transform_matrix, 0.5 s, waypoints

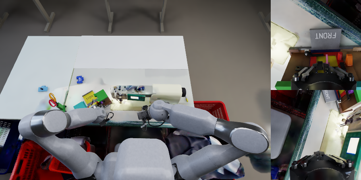R 345 -41 208, 22 26 -94, 91 30 30, 0. L 420 301 98, 44 25 -86, -54 84 -3, 14. Camera 59 -20 1171, 43 3 -90, 2 -100 -2
right matrix: -0.357 0.907 0.224 0.345 0.919 0.297 0.260 -0.041 0.169 0.298 -0.939 0.208; gripper: 0.000
left matrix: -0.719 -0.539 0.439 0.420 -0.478 0.842 0.251 0.301 -0.505 -0.029 -0.863 0.098; gripper: 0.014

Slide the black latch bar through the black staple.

right matrix: -0.357 0.907 0.222 0.345 0.919 0.298 0.260 -0.041 0.169 0.297 -0.940 0.208
left matrix: -0.711 -0.562 0.424 0.417 -0.493 0.827 0.269 0.299 -0.502 -0.018 -0.865 0.095; gripper: 0.000
